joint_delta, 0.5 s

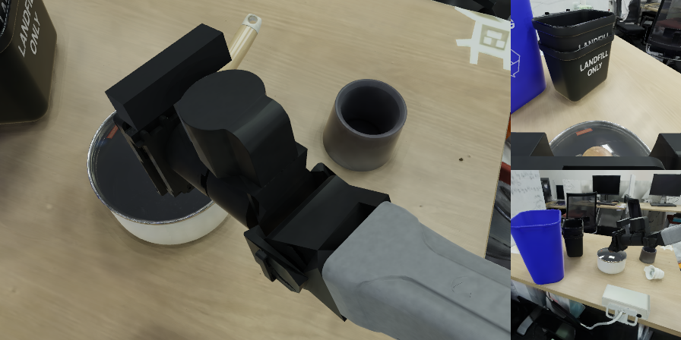R joints 6 139 106 14 0 0, 669 65 123, 94 9 -33, 10 -100 0, 34. Camera 403 153 559, 35 -29 -89, -63 -77 1

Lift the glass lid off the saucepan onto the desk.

R489475609367493499495
